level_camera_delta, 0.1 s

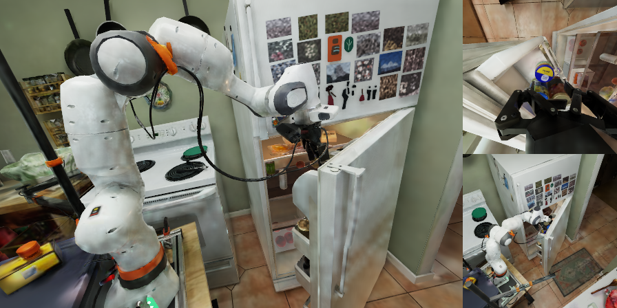R 267 318 586, 18 98 0, -5 1 100, 76. Camera 439, -6 36 93, 99 16 0

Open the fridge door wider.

R503534497501504497499
